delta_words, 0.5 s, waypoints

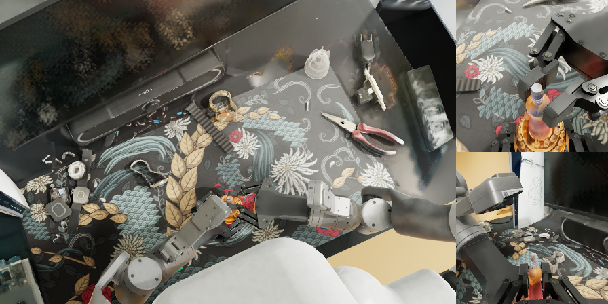R 7 1030 169, -99 -8 11, 11 0 99, 15. L 4 1114 169, 60 56 57, 69 0 -73, 50. Camera 1149, 0 97 24, 100 0 0

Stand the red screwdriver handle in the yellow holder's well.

R left 1 down 19 tipaway 0 close 15 L right 0 tipaway 0 close 42
